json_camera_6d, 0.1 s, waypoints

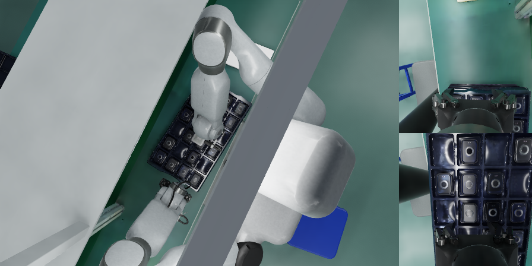R 50 -33 1368, 9 -1 100, -85 -52 7, 75. L -92 225 1317, 0 6 100, -85 -53 3, 89. Camera 1480, 0 -7 -100
{"right": {"position": [0.050, -0.033, 1.368], "rotation": [-0.513, 0.856, 0.059, -0.854, -0.516, 0.069], "gripper": 0.075}, "left": {"position": [-0.092, 0.225, 1.317], "rotation": [-0.531, 0.846, -0.054, -0.847, -0.530, 0.033], "gripper": 0.089}}

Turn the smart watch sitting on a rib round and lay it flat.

{"right": {"position": [0.067, -0.079, 1.349], "rotation": [-0.526, 0.848, 0.067, -0.845, -0.530, 0.078], "gripper": 0.089}, "left": {"position": [-0.092, 0.225, 1.317], "rotation": [-0.523, 0.850, -0.060, -0.852, -0.522, 0.036], "gripper": 0.089}}
